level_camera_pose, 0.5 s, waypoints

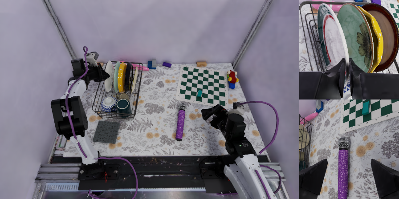R 307 758 434, -7 34 94, 80 59 -15, 86. L -252 737 688, 50 40 77, 86 -35 -38, 5. Camera 917, 0 82 57, 100 0 0
R577690358493534594580559485086 L437684422550540577586465462005

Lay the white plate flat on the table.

L435652423553537576583458463000
